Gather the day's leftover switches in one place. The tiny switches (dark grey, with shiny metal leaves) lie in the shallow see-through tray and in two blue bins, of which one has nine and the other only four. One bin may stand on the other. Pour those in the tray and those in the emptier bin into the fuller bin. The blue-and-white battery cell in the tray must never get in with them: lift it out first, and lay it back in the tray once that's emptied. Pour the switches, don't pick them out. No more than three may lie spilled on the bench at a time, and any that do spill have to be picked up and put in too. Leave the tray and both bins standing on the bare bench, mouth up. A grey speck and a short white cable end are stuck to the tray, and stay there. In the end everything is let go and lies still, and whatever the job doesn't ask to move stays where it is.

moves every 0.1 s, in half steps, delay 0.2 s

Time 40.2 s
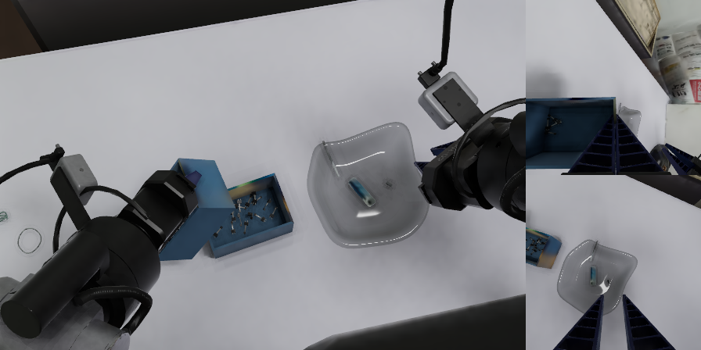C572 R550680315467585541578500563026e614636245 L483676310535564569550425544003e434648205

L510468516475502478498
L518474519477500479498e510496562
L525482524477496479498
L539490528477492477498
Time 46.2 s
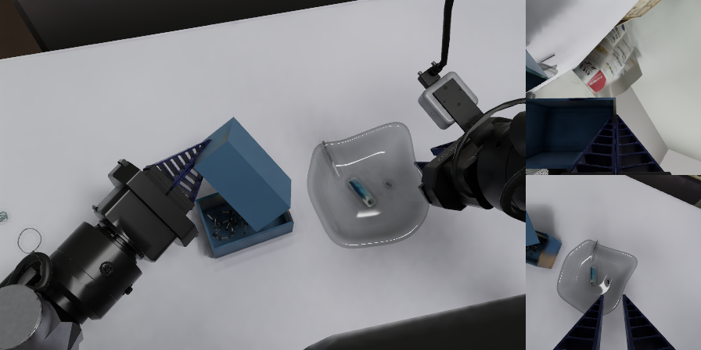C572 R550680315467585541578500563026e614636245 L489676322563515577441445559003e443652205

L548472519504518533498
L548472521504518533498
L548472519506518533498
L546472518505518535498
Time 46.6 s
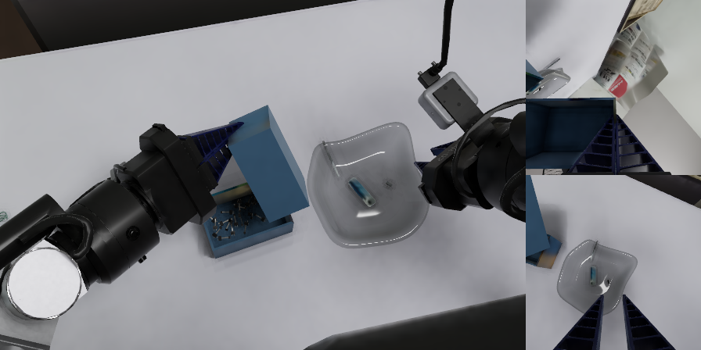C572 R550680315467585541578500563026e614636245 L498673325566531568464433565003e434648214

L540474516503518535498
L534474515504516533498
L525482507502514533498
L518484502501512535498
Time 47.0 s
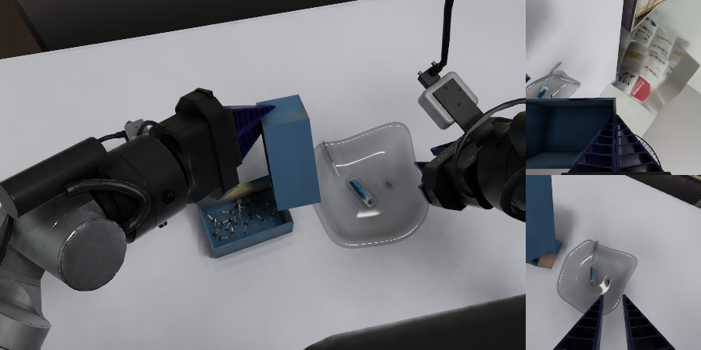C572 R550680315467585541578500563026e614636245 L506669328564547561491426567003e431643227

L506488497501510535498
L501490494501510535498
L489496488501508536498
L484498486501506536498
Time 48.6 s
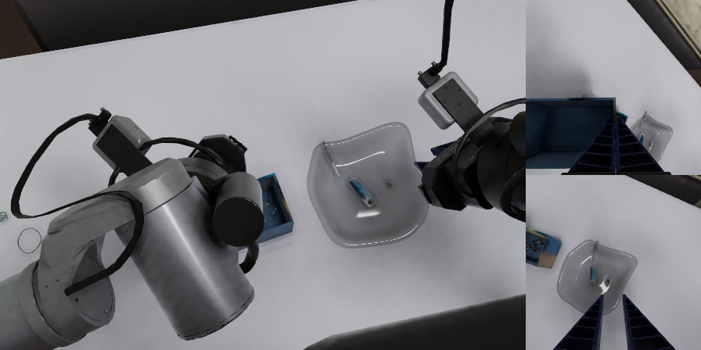C572 R550680315467585541578500563026e614636245 L484676309492586551565466568003e430630248

L466532483504518531498
L468536483504522529498
L468542485504526527498
L472546486503528525498
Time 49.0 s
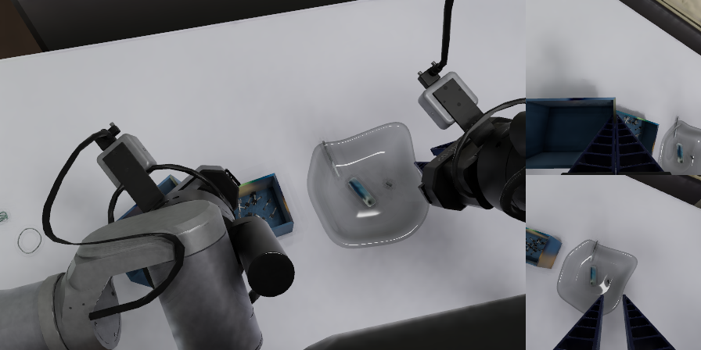C572 R550680315467585541578500563026e614636245 L476684305480581556582482555003e427627249

L472550486503528525498e481490491
L471548490503526525498e483492492
L480528495502516514498
L488524498501508506498
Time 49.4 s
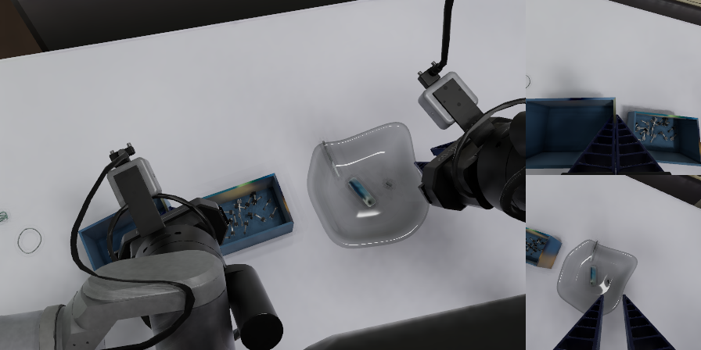C572 R550680315467585541578500563026e614636245 L471693302478576561592495539003e424626247

L492528499501508506498
L490530497501506506498
L492524499501506504498
L496516499
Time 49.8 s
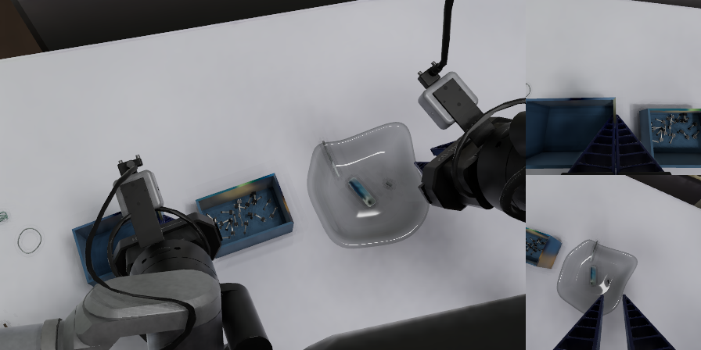C572 R550680315467585541578500563026e614636245 L469698302478575562594499534003e423627245

L496512501
L497512504
L500512502
L502512502
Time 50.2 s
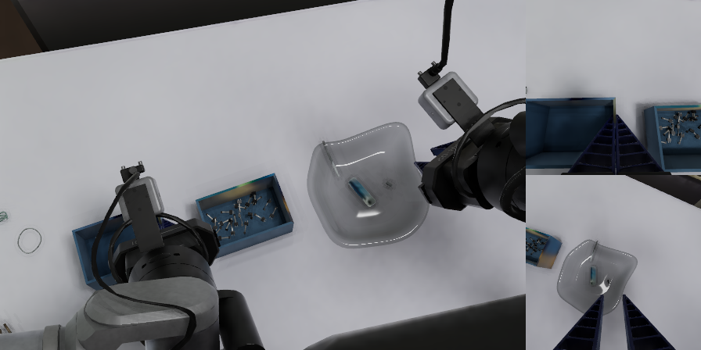C572 R550680315467585541578500563026e614636245 L469702302478575563595500533003e423628245

L500512502
L500512502
L500506502502500502524
L500502502502500502524
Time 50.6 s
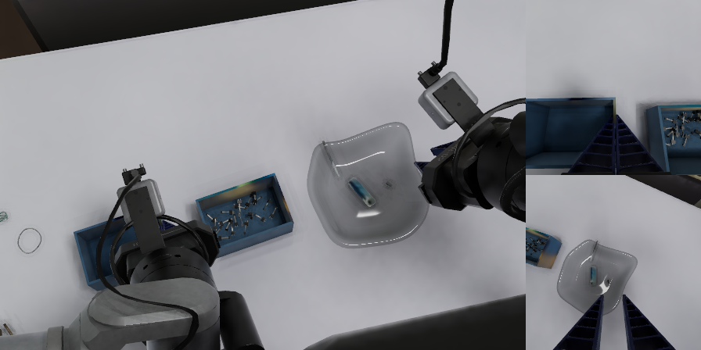C572 R550680315467585541578500563026e614636245 L469704302478575563595500533003e424628244

L500502500500500500516
hold
hold
hold
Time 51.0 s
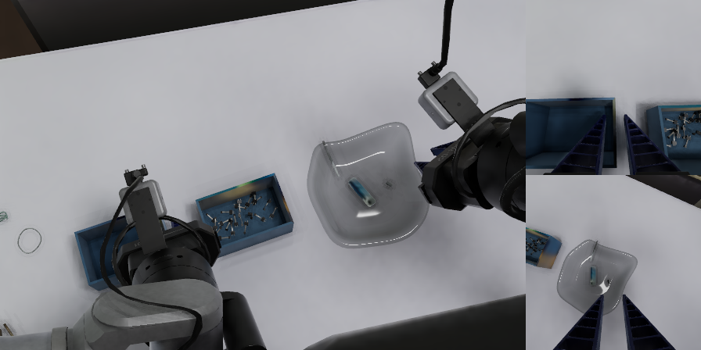C572 R550680315467585541578500563026e614636245 L469704302478574563595500533026e424628244

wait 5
L498474500
L500448500
L503430506502502500519
L503428508502502500519
L500424514500500498540
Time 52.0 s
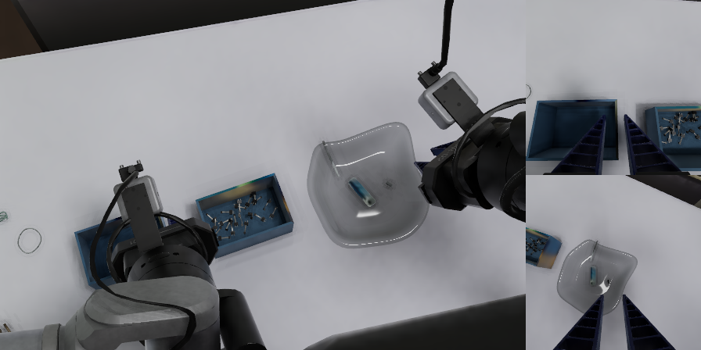C572 R550680315467585541578500563026e614636245 L469696302478575563595501533035e423625246

L502422518500500498537
L502450514502500500523
L503482506502502500506
hold
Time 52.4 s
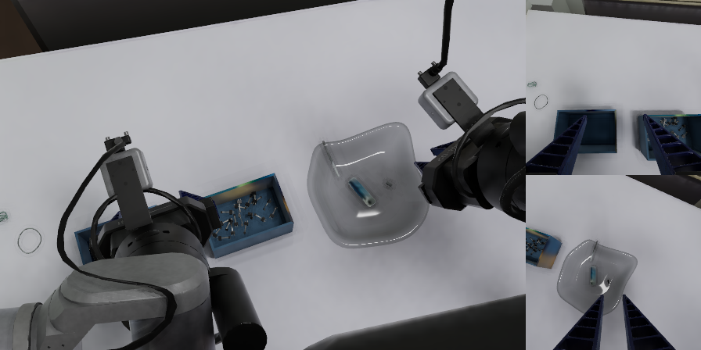C572 R550680315467585541578500563026e614636245 L468683305478575563594500533079e421620249

hold
hold
hold
hold
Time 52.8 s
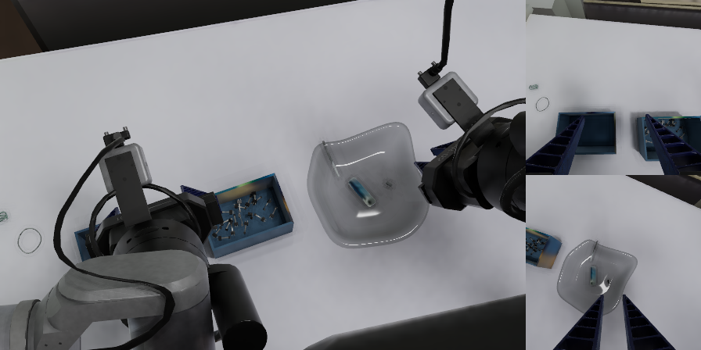C572 R550680315467585541578500563026e614636245 L468683304478575563594500533080e421620249

hold
hold
hold
hold
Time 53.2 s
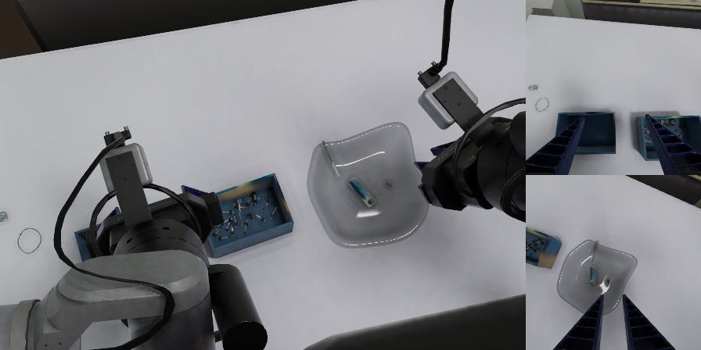C572 R550680315467585541578500563026e614636245 L468683304478575563595500532080e421620249

hold
hold
hold
hold
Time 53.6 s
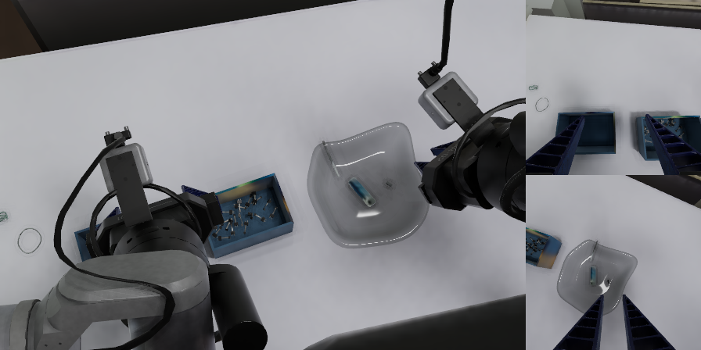C572 R550680315467585541578500563026e614636245 L468682304478575563595500532080e421620249

hold
hold
hold
hold
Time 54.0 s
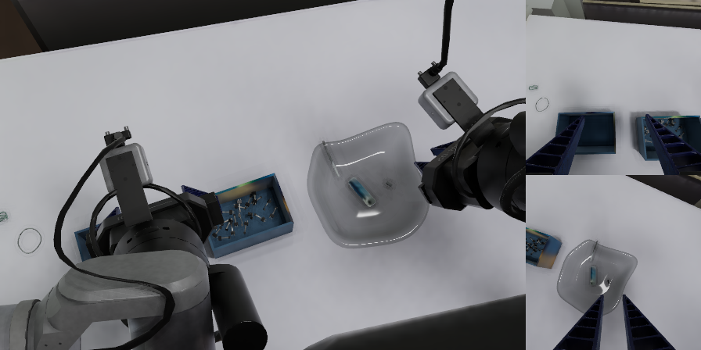C572 R550680315467585541578500563026e614636245 L468682304478575563595500532080e421620249

done
